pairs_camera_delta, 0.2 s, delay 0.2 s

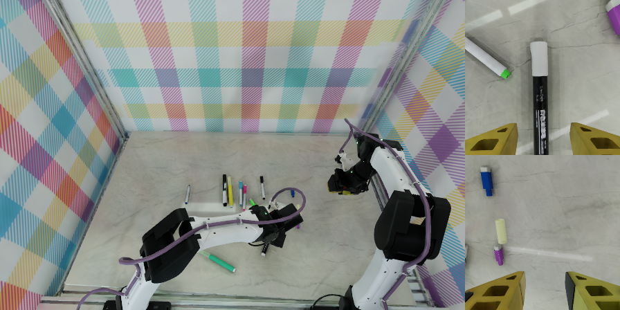R 360 125 845, -24 55 80, 97 17 17, 28. L 132 265 836, 20 32 93, 91 29 -30, 37. Camera 868, -2 -63 -77

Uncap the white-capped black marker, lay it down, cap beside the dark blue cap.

R: grip=+1 | L: position x=+3 y=+12 z=+8 rotation rx=-1.9 ry=+0.0 rz=+0.1 grip=+1
